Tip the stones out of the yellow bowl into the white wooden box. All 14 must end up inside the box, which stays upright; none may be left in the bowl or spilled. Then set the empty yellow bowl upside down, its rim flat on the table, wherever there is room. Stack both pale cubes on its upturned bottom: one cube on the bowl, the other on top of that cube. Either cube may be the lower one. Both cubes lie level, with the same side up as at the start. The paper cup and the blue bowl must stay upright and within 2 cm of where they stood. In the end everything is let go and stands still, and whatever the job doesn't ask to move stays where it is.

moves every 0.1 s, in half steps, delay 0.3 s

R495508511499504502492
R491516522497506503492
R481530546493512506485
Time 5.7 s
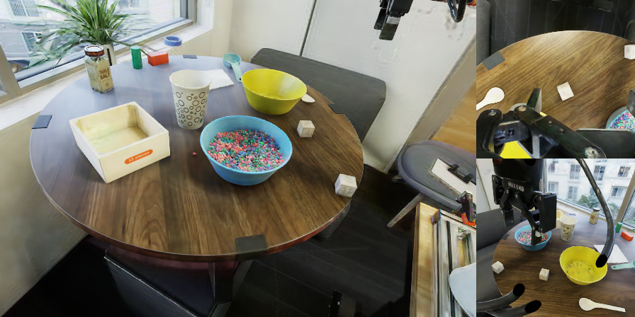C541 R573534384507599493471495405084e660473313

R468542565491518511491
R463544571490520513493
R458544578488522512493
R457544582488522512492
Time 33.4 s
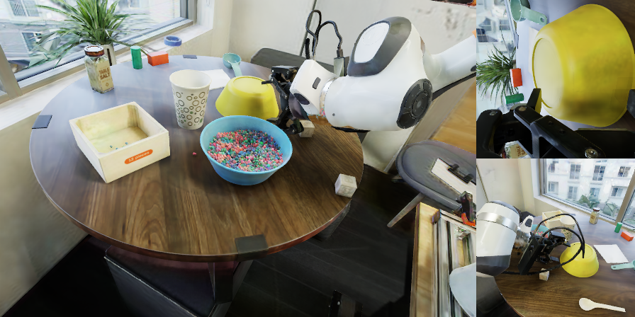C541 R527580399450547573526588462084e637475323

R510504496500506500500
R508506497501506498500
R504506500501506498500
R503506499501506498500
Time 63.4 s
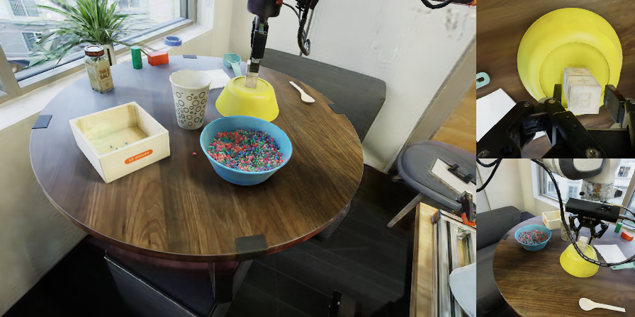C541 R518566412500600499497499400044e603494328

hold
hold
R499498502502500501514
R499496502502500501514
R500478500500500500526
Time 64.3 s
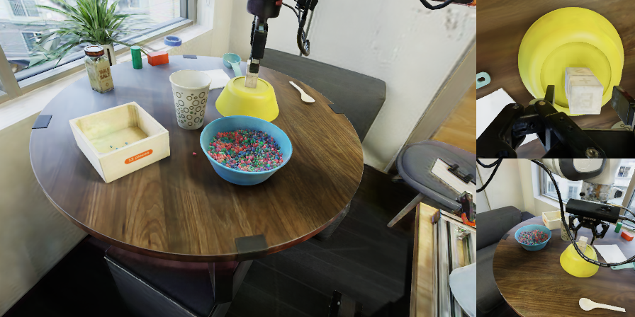C541 R518566412500600500497500400061e603494329

R511360494
R511394494
R512434492498502495500
R510470491499502493500
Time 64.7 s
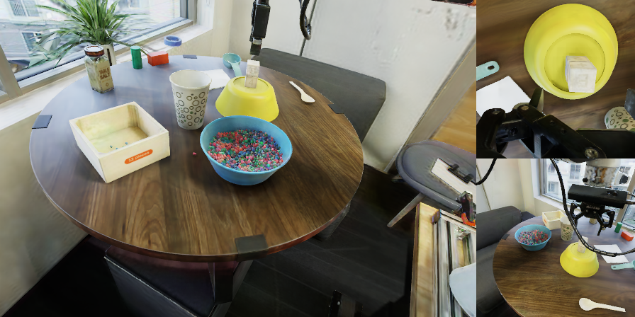C541 R517554413498600500498500400082e604494330

R508490490499502493500
R508496492499502493500
R509494493499502493500
R508494497500502494500
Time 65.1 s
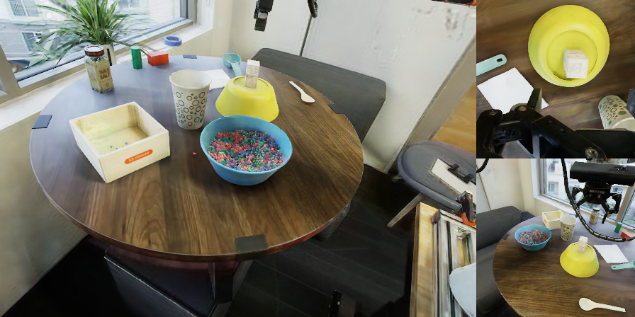C541 R517544413497600500498500400083e605493332

R504494502
hold
hold
hold
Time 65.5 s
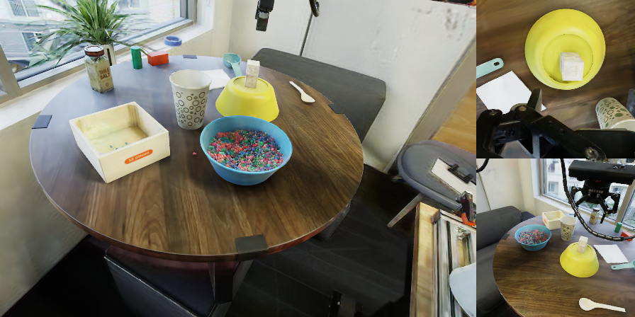C541 R518544412499600499498499400083e604494332

hold
hold
hold
hold
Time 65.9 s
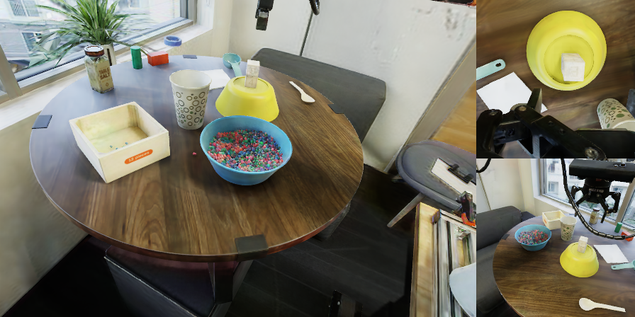C541 R518544412500600500497500400083e604494332

hold
hold
hold
hold
